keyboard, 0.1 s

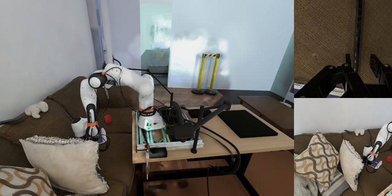R -508 945 902, 6 100 3, -81 7 -58, 37. Camera 992, 0 43 90, 100 0 0

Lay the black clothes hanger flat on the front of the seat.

> f3 x1
